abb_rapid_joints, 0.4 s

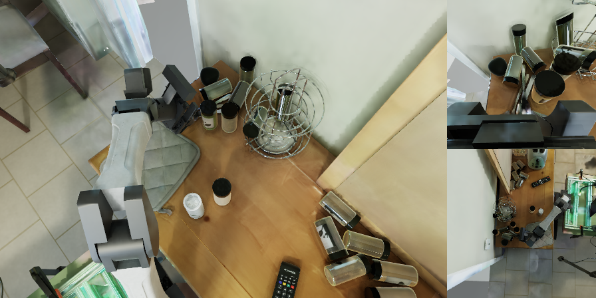R joints 56 123 102 -34 39 49, 355 385 24, 77 2 -64, -5 -100 -9, 49. Camera 171 -14 732, 26 32 -91, 77 -64 -1
MoveAbsJ [56.3,122.7,101.6,-34.4,39.2,48.8], vmax, fine, tool0;
g_MoveTo 49.4;

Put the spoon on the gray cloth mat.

MoveAbsJ [56.2,122.6,99.8,-34.0,39.4,48.7], vmax, fine, tool0;
g_MoveTo 49.9;
